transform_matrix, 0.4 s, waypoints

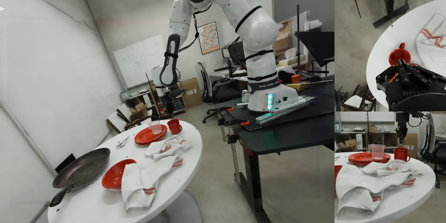R 509 -131 118, 0 0 -100, 40 92 0, 7. Camera 354 685 428, 20 -93 -30, -95 -11 -30
matrix: -0.917 0.399 0.004 0.509 0.399 0.917 -0.001 -0.131 -0.004 0.000 -1.000 0.118; gripper: 0.007

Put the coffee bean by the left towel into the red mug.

matrix: -0.917 0.399 -0.001 0.512 0.399 0.917 -0.003 -0.131 0.000 -0.003 -1.000 0.075; gripper: 0.000
